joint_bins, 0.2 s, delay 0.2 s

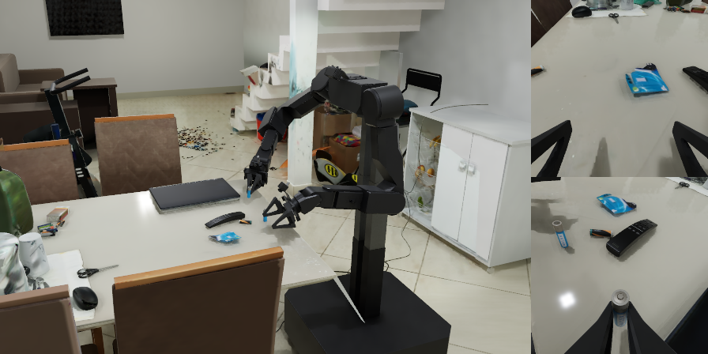R joints -34 48 75 -100 -40 -2 8, 400 -113 63, 55 68 -48, 81 -56 14, 13. L joints -5 -4 1 105 5 -1 -33, 435 216 82, 92 -4 -40, -4 -100 0, 99. Camera 994 1682 813, -33 -88 -34, -94 35 0

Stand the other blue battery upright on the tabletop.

136 123 126 136 126 127 112 0 128 128 128 128 128 128 128 253
